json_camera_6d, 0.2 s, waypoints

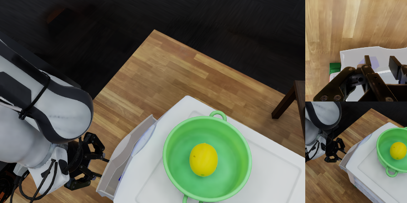R -128 169 765, 48 38 79, 34 -91 23, 37. Camera 873, 0 -48 -88
{"arm": {"position": [-0.128, 0.169, 0.765], "rotation": [-0.810, -0.159, 0.564, 0.341, -0.911, 0.233], "gripper": 0.037}}

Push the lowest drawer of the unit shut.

{"arm": {"position": [-0.092, 0.202, 0.762], "rotation": [-0.785, -0.130, 0.606, 0.345, -0.904, 0.254], "gripper": 0.038}}
